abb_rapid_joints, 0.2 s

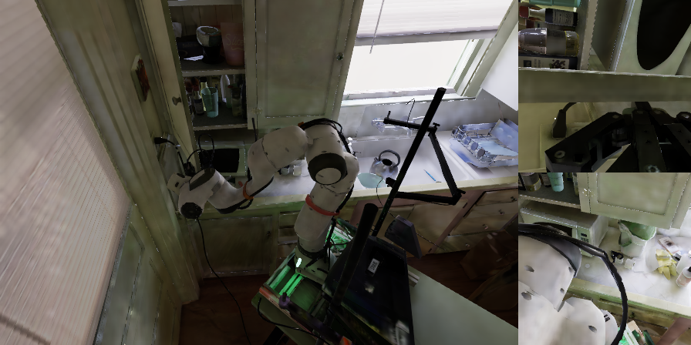R joints 9 -11 31 -136 -79 115 24, 528 175 385, 77 -56 -30, -33 6 -94, 0. Camera -270 655 1197, 48 -55 -69, -76 -65 0
MoveAbsJ [9.1,-11.5,31.0,-135.7,-79.0,114.6,23.9], vmax, fine, tool0;
g_MoveTo 0.0;

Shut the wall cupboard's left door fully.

MoveAbsJ [7.8,-18.8,26.8,-142.7,-76.1,117.3,22.8], vmax, fine, tool0;
